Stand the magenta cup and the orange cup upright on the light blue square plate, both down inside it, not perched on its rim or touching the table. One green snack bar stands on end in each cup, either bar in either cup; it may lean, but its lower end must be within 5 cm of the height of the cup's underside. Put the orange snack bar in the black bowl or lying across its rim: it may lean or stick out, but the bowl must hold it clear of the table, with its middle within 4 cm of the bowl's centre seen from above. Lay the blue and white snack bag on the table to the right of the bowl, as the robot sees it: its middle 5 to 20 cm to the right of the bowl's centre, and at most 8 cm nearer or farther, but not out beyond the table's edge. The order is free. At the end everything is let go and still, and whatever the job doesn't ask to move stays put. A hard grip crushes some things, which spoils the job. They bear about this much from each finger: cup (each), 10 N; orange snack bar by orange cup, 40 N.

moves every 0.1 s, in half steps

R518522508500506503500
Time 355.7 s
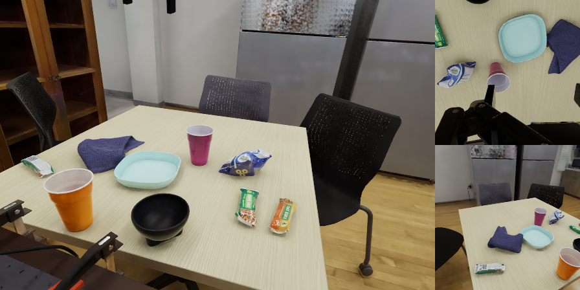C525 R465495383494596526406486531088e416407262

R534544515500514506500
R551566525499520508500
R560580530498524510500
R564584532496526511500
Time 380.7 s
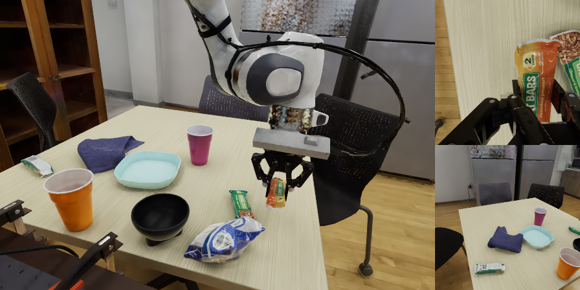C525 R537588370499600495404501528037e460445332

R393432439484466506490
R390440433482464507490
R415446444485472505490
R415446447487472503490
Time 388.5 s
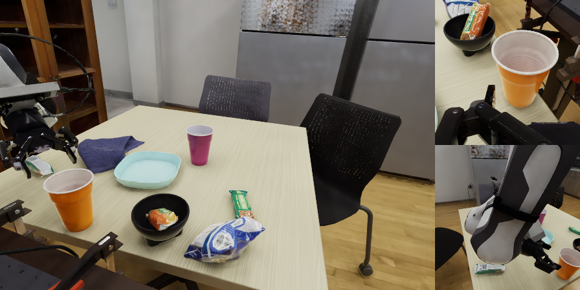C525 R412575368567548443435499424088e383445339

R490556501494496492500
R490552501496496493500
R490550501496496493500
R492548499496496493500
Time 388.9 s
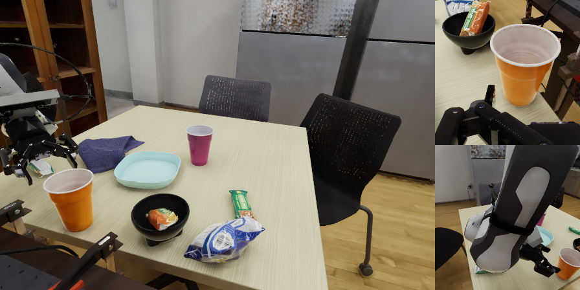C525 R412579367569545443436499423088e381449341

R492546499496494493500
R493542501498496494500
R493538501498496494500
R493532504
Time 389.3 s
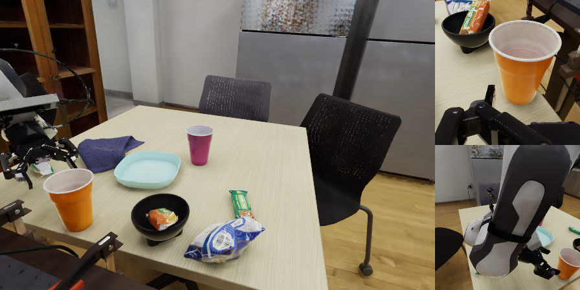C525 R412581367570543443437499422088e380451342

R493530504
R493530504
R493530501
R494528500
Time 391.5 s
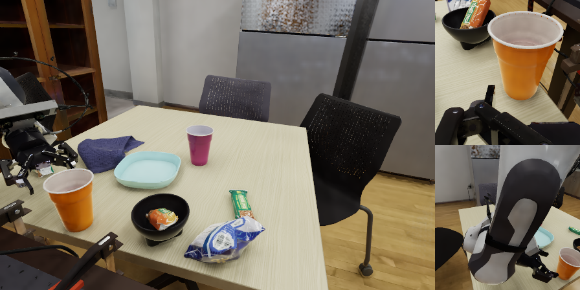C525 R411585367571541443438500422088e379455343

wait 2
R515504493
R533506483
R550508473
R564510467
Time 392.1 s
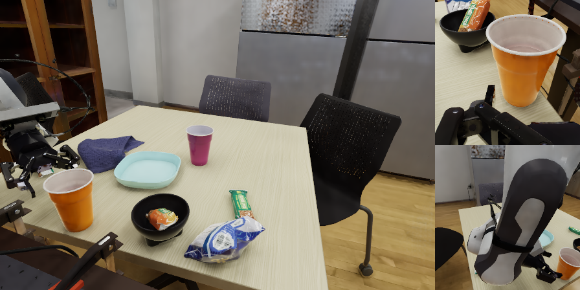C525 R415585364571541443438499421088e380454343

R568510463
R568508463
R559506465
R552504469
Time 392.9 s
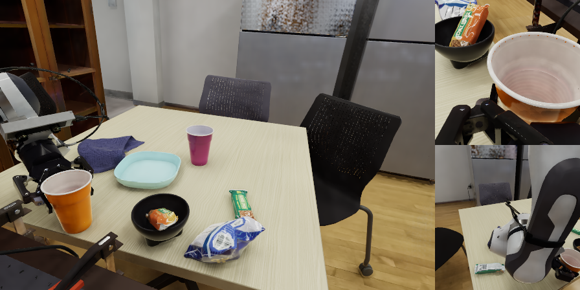C525 R427587355571541443438497422080e384450343

R508490509
R508480509
R508466509
R505456506
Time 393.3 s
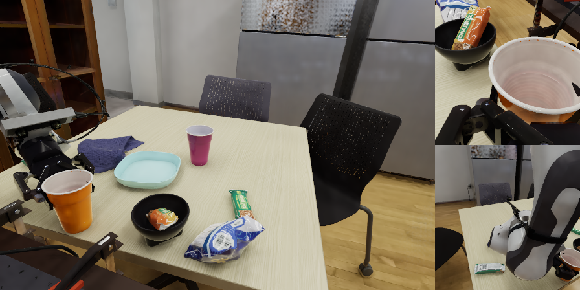C525 R427585356571542443438498422080e384448342

R507438505
R507424502
R506436500
R503454500
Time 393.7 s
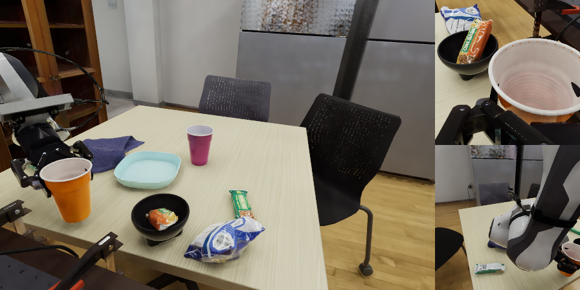C525 R427577356570543444438499422080e386442339

R503474500
R504486499
R506492500
R505492503
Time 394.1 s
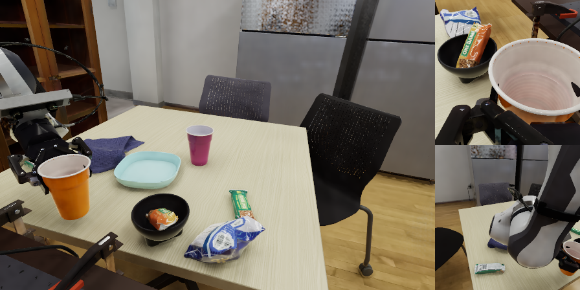C525 R427575356570543443437499422080e387440338

R504494505
R502494506
R500498506
R498500504
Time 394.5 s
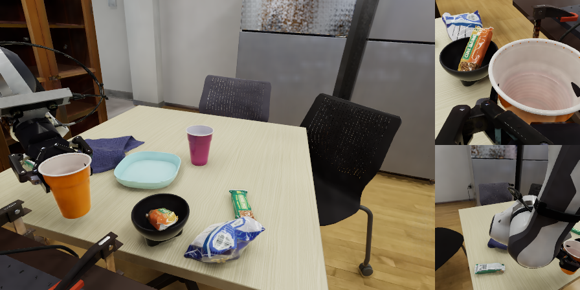C525 R428574356571542444438500422080e386440337

R498502504
R498502504
R500502503
R500502503
hold
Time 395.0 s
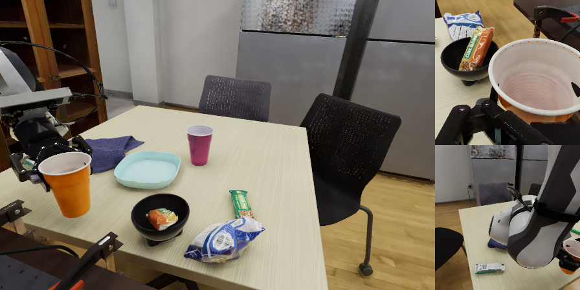C525 R428574356571542444438500421080e386440337

hold
hold
R500504500
R500504500
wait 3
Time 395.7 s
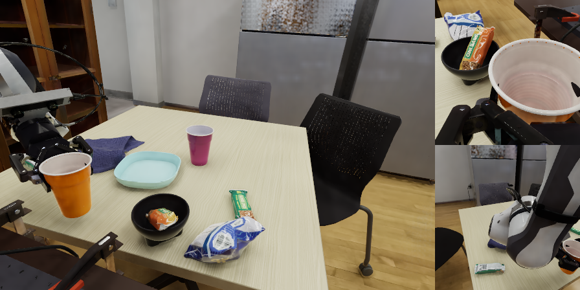C525 R428574357571542444438500421080e386440338

hold
hold
R513494515
R524488532501498502500
R541486554501494502500
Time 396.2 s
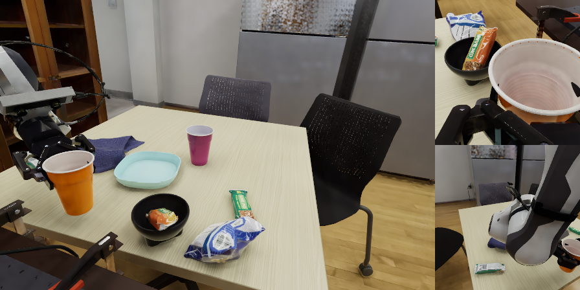C525 R429574359571542444438500421080e386441338

R554486569500492500500
R562486579500490500500
R548492559500492500500
R548496559499492498500
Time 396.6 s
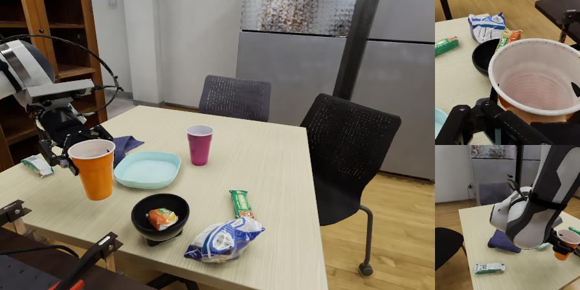C525 R437571369573543446441500419080e389441340

R550496565499492498500
R557496575499490498500
R548498562499492498500
R550498565499490498500
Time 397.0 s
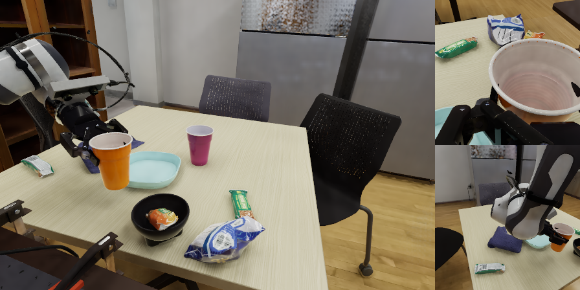C525 R444570378574543449443499417080e391444342

R553500568499490498500
R556500578499488498500
R547502565500490500500
R550506568500490500500
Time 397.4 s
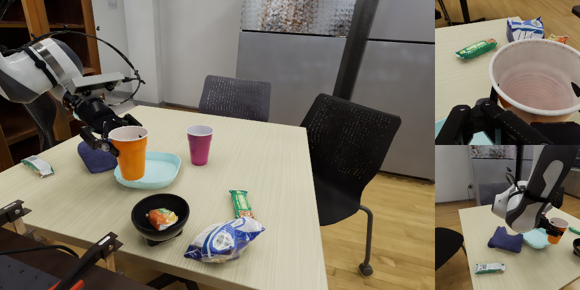C525 R451569387576542451447499415080e393447345

R552508574500490500500
R557512583500488500500
R545514564500490500500
R536532554500492500500
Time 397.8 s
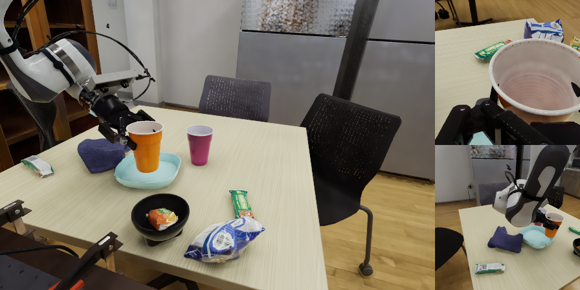C525 R458569396578542454449499414080e395451348

R528550545501492502500
R519546534501492502500
R512554526501492502500
R507554518501494502500
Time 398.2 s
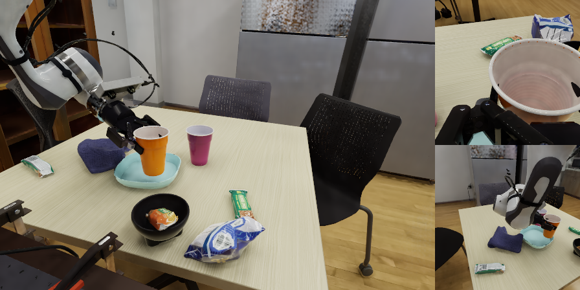C525 R461573399579542454450499413080e396456350

R503554516501494502500
R502552514
R500548513
R499542511505498503500
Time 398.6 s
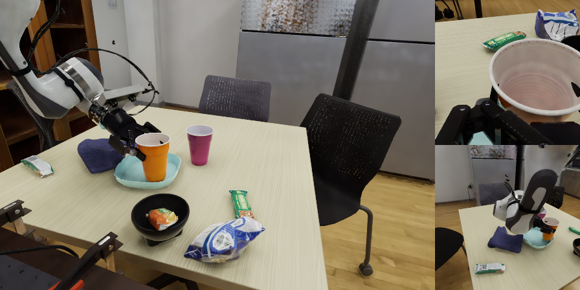C525 R462578400580540455452498413080e395461352

R498540510505498503500
R497538508505498503500
R497538505505500503500
R497534505505500503500
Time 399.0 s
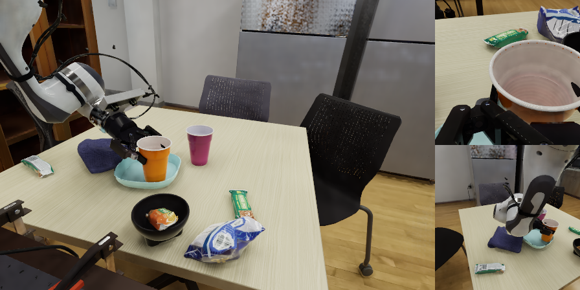C525 R462582400580540455452498412080e395463353

R495530507507500505500
R494528505507500505500
R494524505507500505508
R493522504507500505508
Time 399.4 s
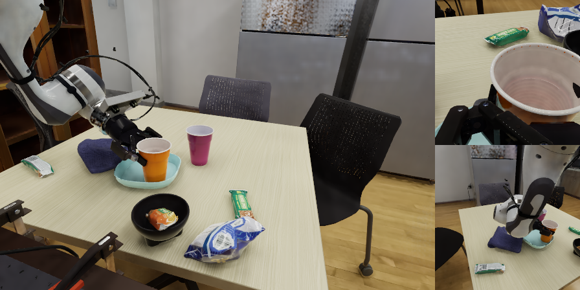C525 R462583400580539456453498412082e395465353

R493522504507500505505
R493522504507500505500
R496518501505500503500
R498510501
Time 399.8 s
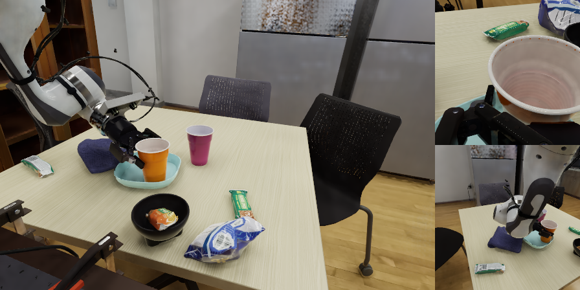C525 R461585401579542456452499412088e396465354

R501504502
hold
hold
hold
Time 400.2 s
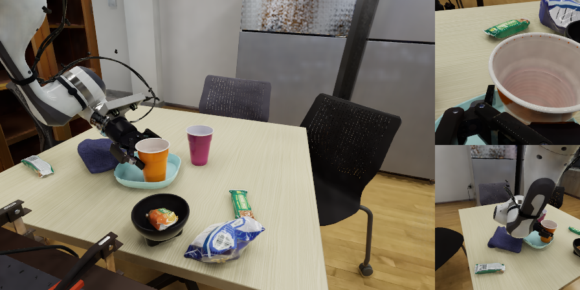C525 R461586401579543457452499412088e397465354

hold
hold
hold
R479498510
R457498521
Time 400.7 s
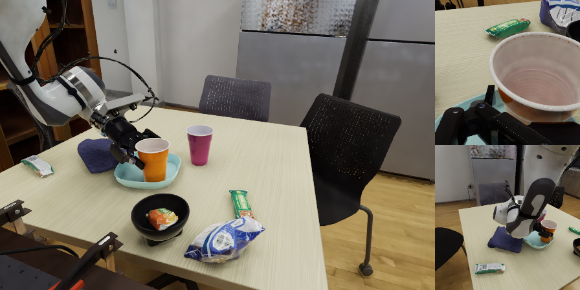C525 R461586401580543457453499412088e397465354

R433496536
R420494545
R423494542
R440490553497504497500
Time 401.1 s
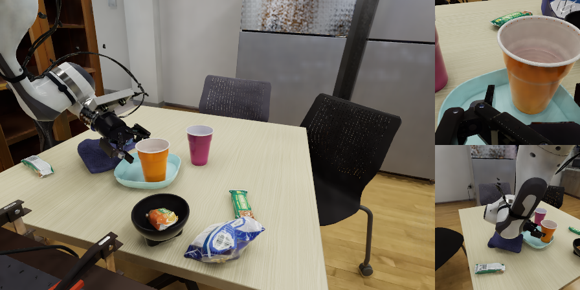C525 R451585408580544459454501411088e395467354

R458484565496504498500
R474484565494504500500
R500482568493496501500
R524482569493488501500
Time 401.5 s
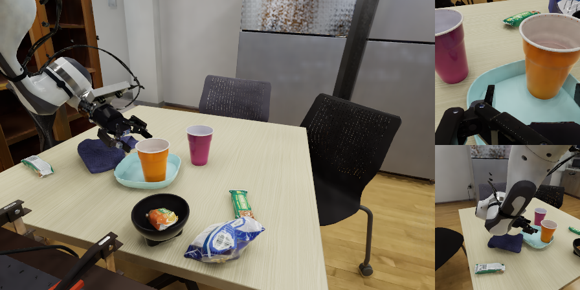C525 R448581419581544461456502410088e394472355

R543480571493482501500
R542482559492484499500
R551490559493480501500
R558496561494476500500
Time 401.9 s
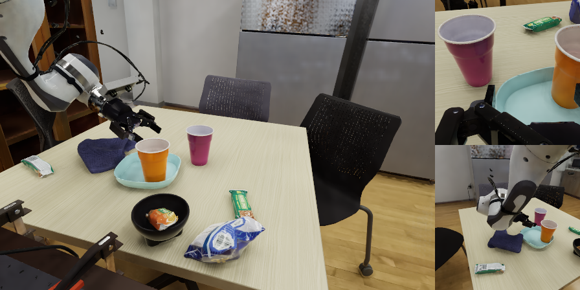C525 R455578427584543467463501407088e396474356

R563500565494472500500
R554500554494476500500
R548512538494478500500
R539520527494482500500
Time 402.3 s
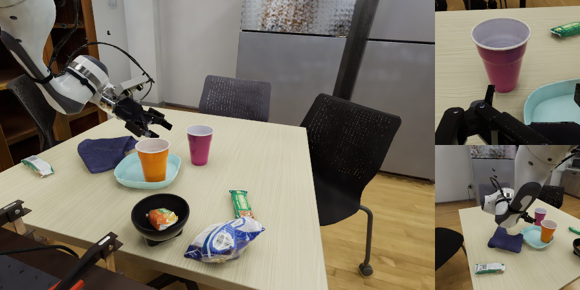C525 R463579435587543476473502404088e399475357

R534526518494482500500
R530524511494484500500
R526520506494486500500
R522514505494488500500
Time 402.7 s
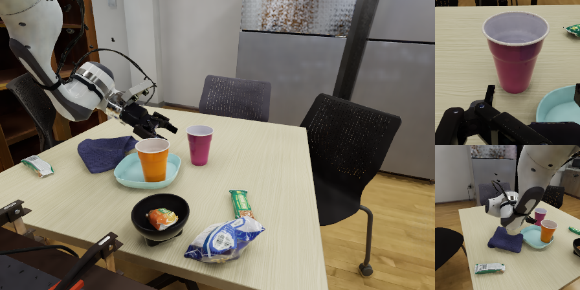C525 R468583437588543482479502402088e401477357

R518510503494490500500
R517508504494490500500
R515508503494490500500
R517510501494490500500
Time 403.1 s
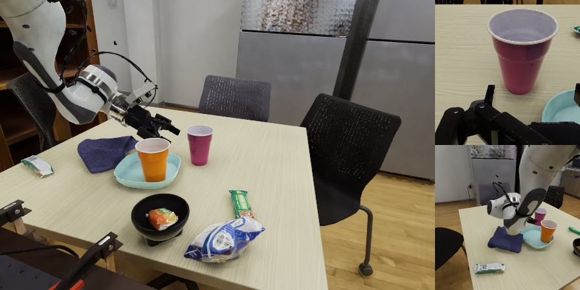C525 R470584438589543485482502402088e401477357

R513506500494492500500
R510502499494494500500
R506500498494496500500
R504498499494496500500
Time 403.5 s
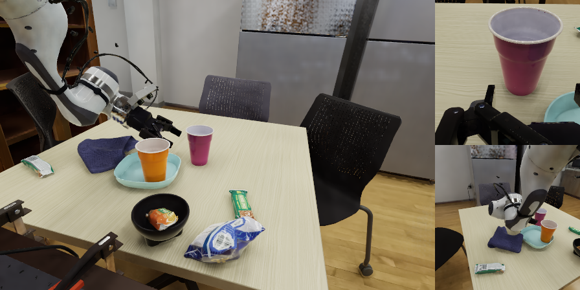C525 R471585438589543486484501401088e402478358

R502498499494496500500
R502498499494496500500
hold
hold
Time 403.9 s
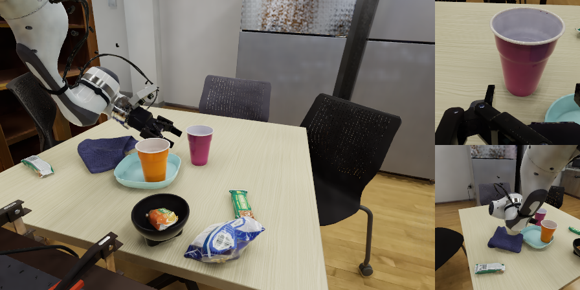C525 R472585438589543486485500401088e402478358

hold
R496498498
R496498498
hold
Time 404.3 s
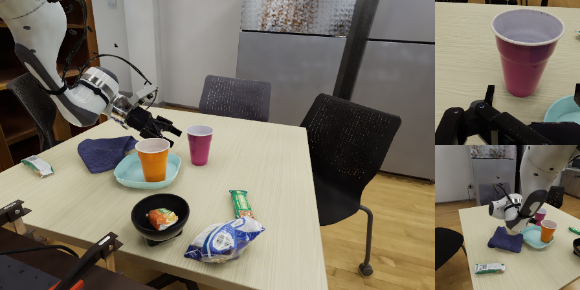C525 R471585438590542487486499401088e401477357

hold
hold
hold
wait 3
R520504499
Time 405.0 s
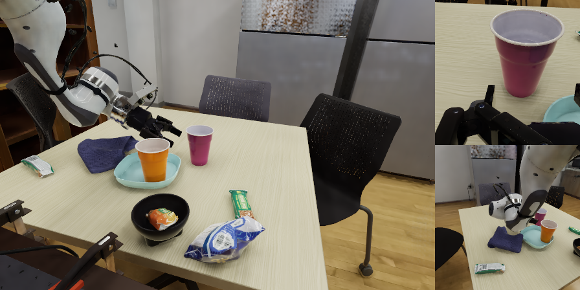C525 R472585438590542486486499401088e401477357

R540506497
R560508496
R574512494
R580514495
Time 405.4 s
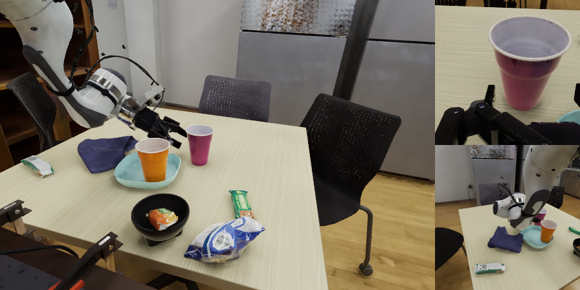C525 R479585437589542486485499401088e403478358

R583512495
R574510497
R565508499
R541506502500496497492
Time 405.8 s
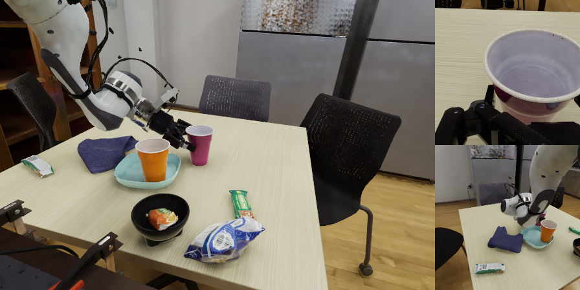C525 R490587435589543485483500401087e408479359

R521504506500496497492
R508502509500496497495
R503500510
R503490510
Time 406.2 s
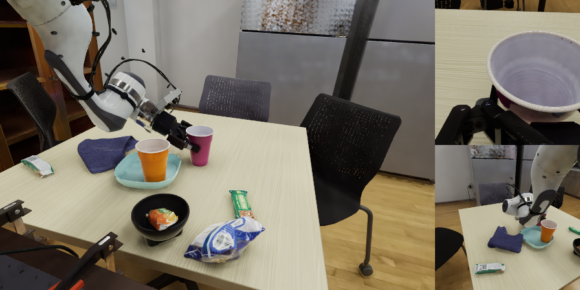C525 R492587435589543485483499401080e409479359

R503480510
R502466509
R501452507
R501430504
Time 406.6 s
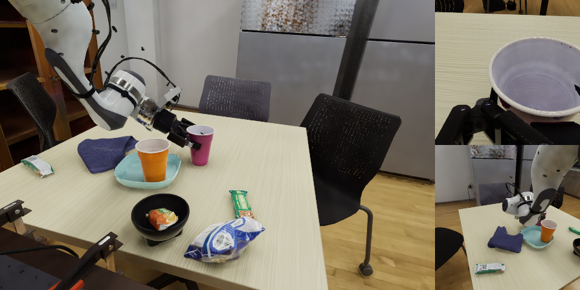C525 R492585436589542486484500401080e409478359

R499416498
R498430494
R494450490
R494470487
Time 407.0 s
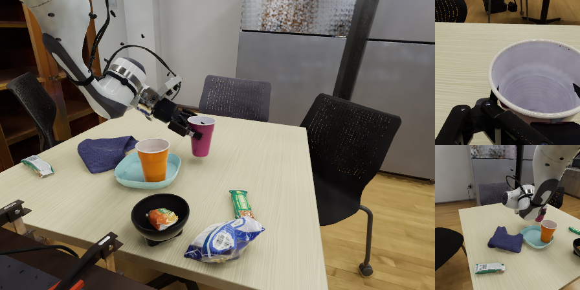C525 R493577437589543486484501401080e409472358

R494484487
R497488490
R496488493
R496486495
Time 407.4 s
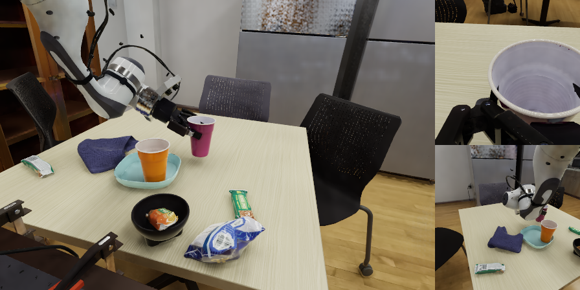C525 R493576436590542486485500401080e408471357

R497488497
R497492497
R497496497
hold
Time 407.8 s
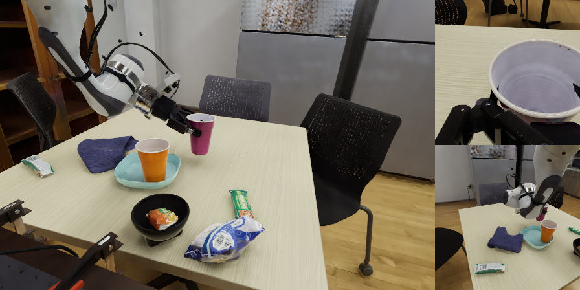C525 R492574436590542486485500401080e408469357

R497504500
R498504501
hold
hold
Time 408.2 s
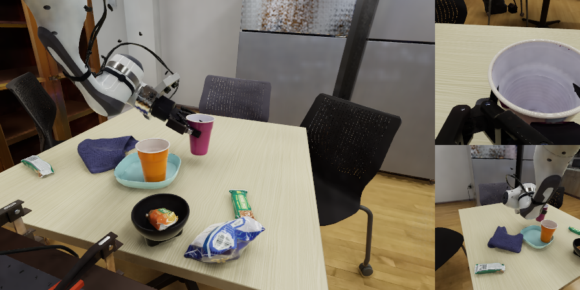C525 R492575435590542486485499401080e408469357

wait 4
R486488499
R469476495
R444460487
R425450480
R413444472503500500500
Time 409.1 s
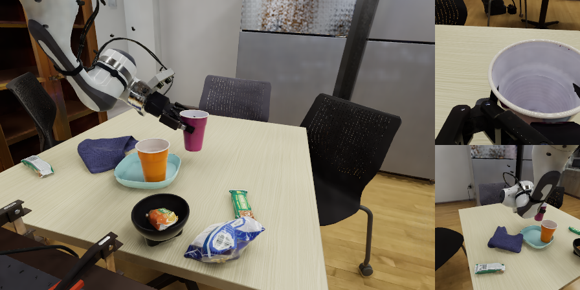C525 R485570436590542486485500401080e405465356

R406446464
R407450459503500500500
R410454456
R435468461
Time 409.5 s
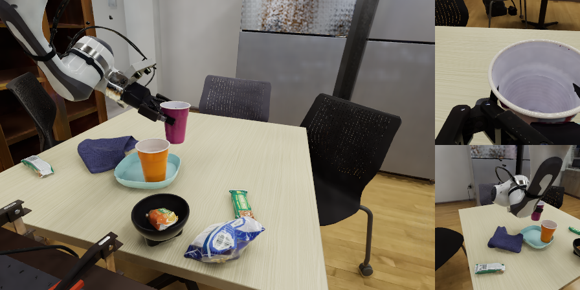C525 R471564433590542488486501401080e398457352

R435474461504502502500
R432480461
R421480460
R436484465
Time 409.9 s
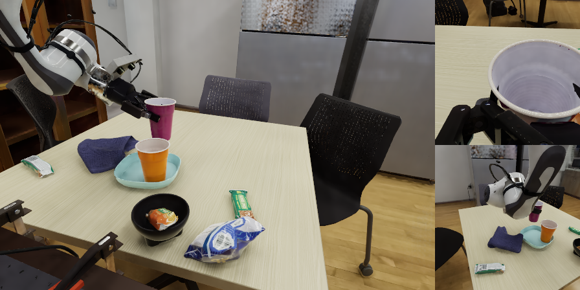C525 R462561430590542488486502401080e395453349

R430498465504502502500
R429516463504504502500
R428526462504506502500
R442550466504506502500
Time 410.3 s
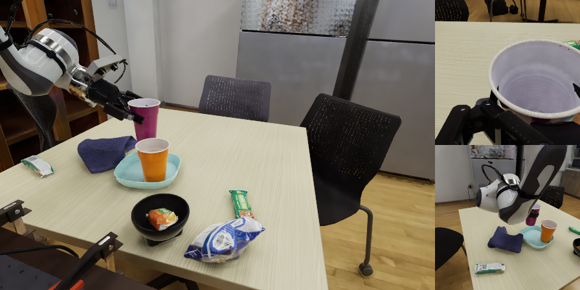C525 R450562426590542490487504401080e390452347

R459572474504506502500
R477586480503506500500
R494574487
R500572497
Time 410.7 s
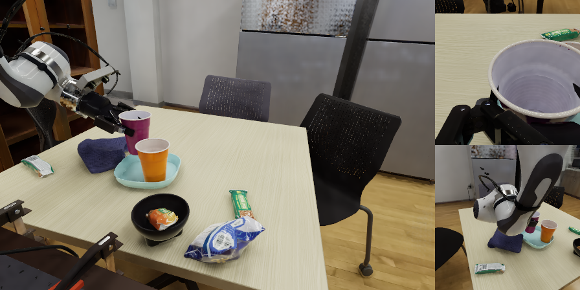C525 R445570422591541490487504401080e388455347

R501566507
R499562511503504503500
R499558511504504505500
R499554511504504505500
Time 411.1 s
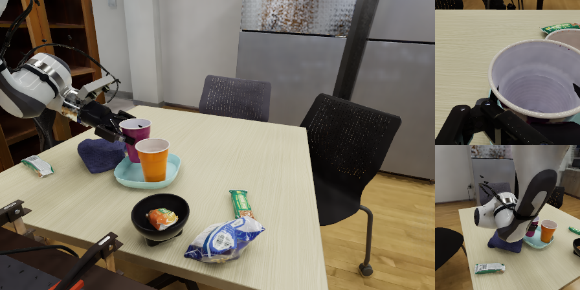C525 R445577422591540489487504401080e387460349

R501548510504504505500
R502546512504504505500
R502544512504504505500
R502544509504504505500
